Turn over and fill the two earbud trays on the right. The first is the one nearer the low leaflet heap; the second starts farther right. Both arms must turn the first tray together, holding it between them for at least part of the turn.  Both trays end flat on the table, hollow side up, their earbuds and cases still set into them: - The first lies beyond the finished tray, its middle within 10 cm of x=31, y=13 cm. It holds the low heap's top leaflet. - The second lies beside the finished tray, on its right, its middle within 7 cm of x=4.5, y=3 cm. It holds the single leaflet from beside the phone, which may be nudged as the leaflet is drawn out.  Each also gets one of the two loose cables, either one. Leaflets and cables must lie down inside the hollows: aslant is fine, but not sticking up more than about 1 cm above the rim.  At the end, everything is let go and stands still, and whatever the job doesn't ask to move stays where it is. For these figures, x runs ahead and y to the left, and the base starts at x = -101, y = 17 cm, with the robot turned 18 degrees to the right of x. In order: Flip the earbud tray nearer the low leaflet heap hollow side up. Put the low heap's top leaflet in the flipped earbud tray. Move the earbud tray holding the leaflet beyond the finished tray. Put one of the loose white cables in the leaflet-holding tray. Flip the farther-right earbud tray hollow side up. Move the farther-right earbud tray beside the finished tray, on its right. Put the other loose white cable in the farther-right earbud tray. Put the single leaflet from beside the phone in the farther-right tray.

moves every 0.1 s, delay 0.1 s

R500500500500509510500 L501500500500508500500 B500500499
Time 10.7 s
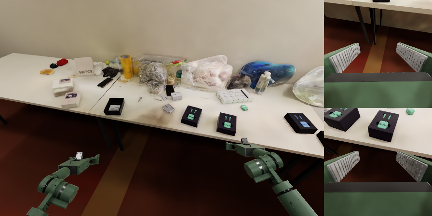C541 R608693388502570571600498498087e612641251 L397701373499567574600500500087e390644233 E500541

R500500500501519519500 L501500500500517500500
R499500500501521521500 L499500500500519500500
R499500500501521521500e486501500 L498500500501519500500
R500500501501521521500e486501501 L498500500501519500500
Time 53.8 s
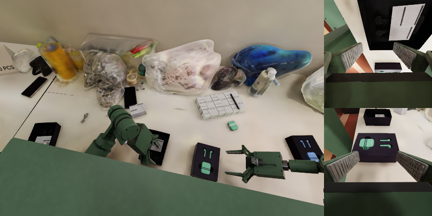C558 R576686294425564519525500597087e615635207 L496687299537592485530503595075e429633253 E512558

L480497487500496491500e489497460
L486498492500497495500e493497476
L494499497e497499490
hold
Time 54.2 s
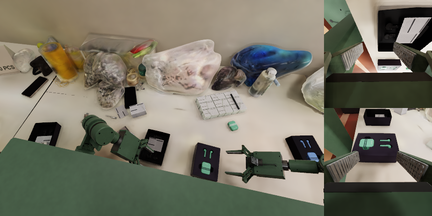C558 R576686294425564519525500597087e615635207 L489685294548587487526500597075e425633239 E512558

hold
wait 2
L501511500e497500496
L503531501500497500500e492500491
L502534501500496501500e491500490
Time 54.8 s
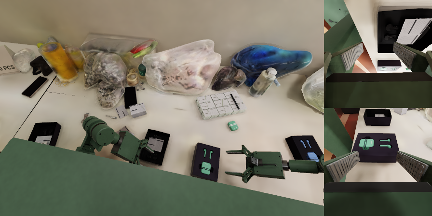C558 R576686294425564519525500597087e615635207 L490689295549586488525500597075e424632238 E512558

L499516498e496500495
L499504499
hold
hold
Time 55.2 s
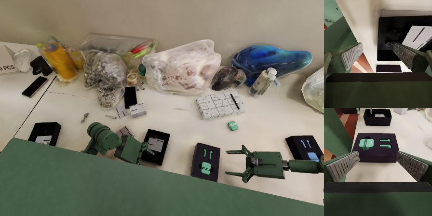C558 R576686294425564519525500597087e615635207 L490696295548587489522500598075e422632235 E512558

hold
L500500500500500500460
L500500500500500500460
L500500500500500500460
L500500500500500500460
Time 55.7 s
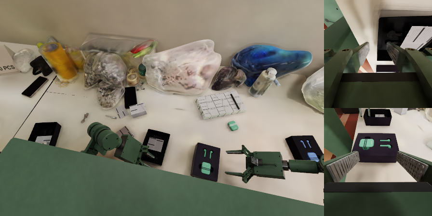C558 R576686294425564519525500597087e615635207 L490696295548587489522500598035e422632235 E512558

L500500500500500500475
L500500500500500500492
hold
hold
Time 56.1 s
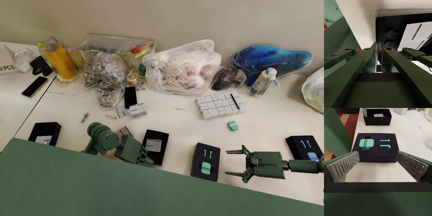C558 R576686294425564519525500597087e615635207 L490696295548587489522500597002e422632235 E512558

hold
L500494500
L500488500
L501486501
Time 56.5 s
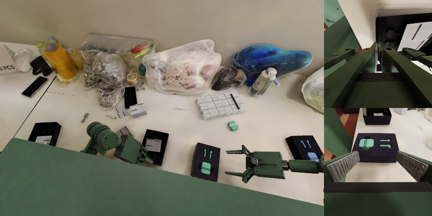C558 R576686294425564519525500597087e615635207 L490694295548587489522501597002e423632236 E512558

L501486501
L500486501
L500491500
L501491500
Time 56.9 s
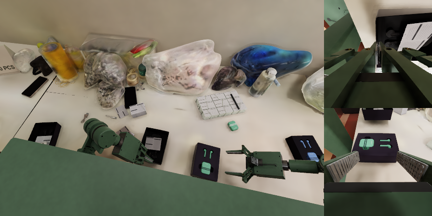C558 R576686294425564519525500597087e615635207 L490688295548587489522500597002e425632237 E512558

L500488500
L501487501e498502506
L501486501e498502507
L500486501
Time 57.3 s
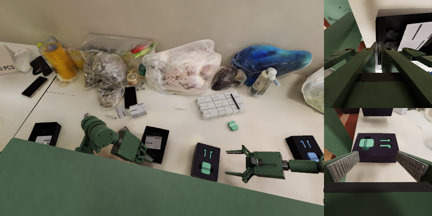C558 R576686294425564519525500597087e615635207 L490683295548587489522501598002e425632238 E512558

L500491501
L500497501
L500500500
hold
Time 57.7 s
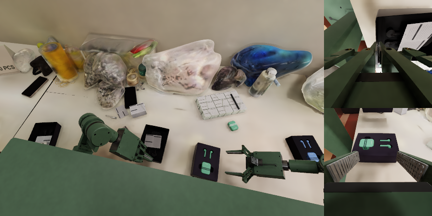C558 R576686294425564519525500597087e615635207 L490680295548587489522500597002e425633239 E512558

hold
L496502504500498500499e498501501
L482505513498493502499e494502504
L464508524497486505499e490504509
L449508536497480506499e486505512
L437506543497475506499e484505515
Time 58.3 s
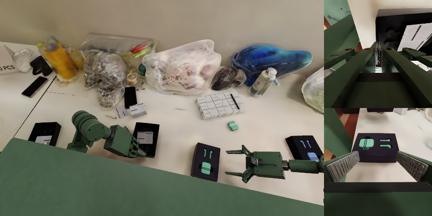C558 R576686294425564519525500597087e615635207 L478683302545589493506504600002e422634242 E512558

L428502547497471506499e482505517
L424496547498470506499e481504519
L420490547500469505499e481503519
L423485542502470504499e482502517
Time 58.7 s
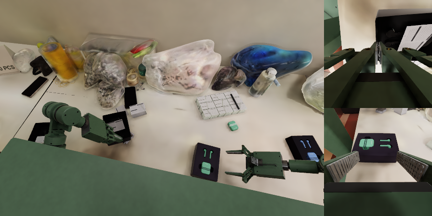C558 R576686294425564519525500597087e615635207 L447682322537592508462507592002e415636249 E512558

L431481534503472503499e485501516
L444481526503477502499e488500514
L457484519502483501499e490500512
L474490511502490500499e494500508
